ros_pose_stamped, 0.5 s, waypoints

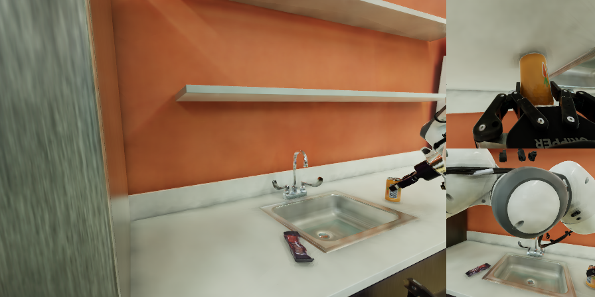R 544 -592 64, 69 27 -67, -36 93 0, 57. Camera -54 463 398, 92 -36 -14, -37 -93 -3
pose: {position: {x: 0.5438, y: -0.5916, z: 0.0640}, orientation: {x: -0.166, y: 0.899, z: 0.076, w: 0.399}}
gripper: {position: 0.0570}

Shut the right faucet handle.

pose: {position: {x: 0.5437, y: -0.5904, z: 0.0636}, orientation: {x: -0.165, y: 0.901, z: 0.075, w: 0.393}}
gripper: {position: 0.0838}
